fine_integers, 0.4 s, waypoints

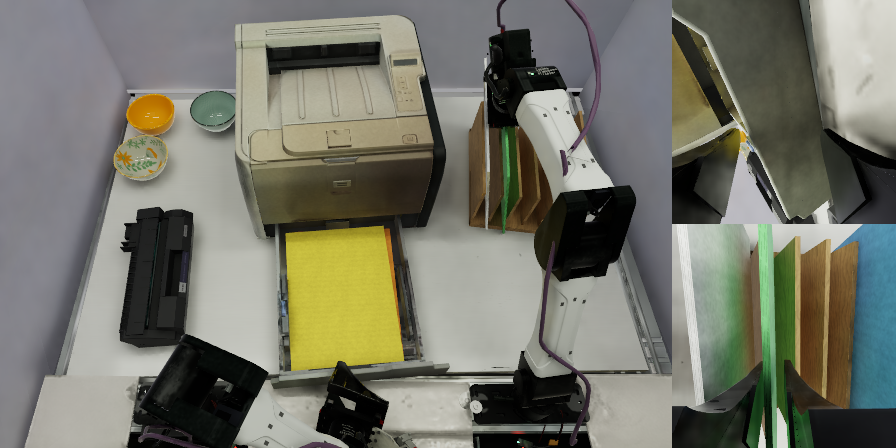R 511 -299 191, 61 -28 -75, -14 -96 24, 14. L 25 33 52, 79 -27 -55, -52 19 -84, 65. Camera -167 46 958, 50 0 -87, 0 -100 0
51120,-29858,19094,26974,-792,9483,1366,2508,3329,5241,-13609,19292,-10320,6548

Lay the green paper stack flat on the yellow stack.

51304,-29525,19612,26976,-497,9825,0,1350,3438,4487,-14107,19727,-10111,6310
